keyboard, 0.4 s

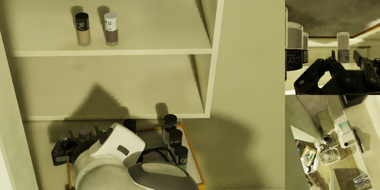R -124 630 647, -27 37 89, -96 -1 -28, 47. Camera 1504, -1 63 77, 100 1 0

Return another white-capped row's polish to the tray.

> d14 r71 s1 k1
